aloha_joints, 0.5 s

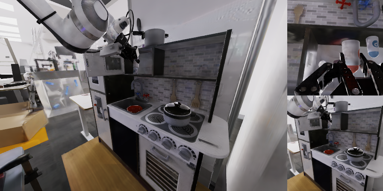R joints -26 6 20 -127 -35 185 26, 709 -13 363, 79 -1 -61, -2 100 -4, 31. Camera 281 -414 324, 75 60 -29, 62 -78 -1
[-0.453, 0.101, 0.345, -2.213, -0.617, 3.231, 0.447, 0.36]

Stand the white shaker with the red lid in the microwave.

[-0.207, 0.414, 0.058, -1.962, -0.741, 3.444, 0.520, 0.00]
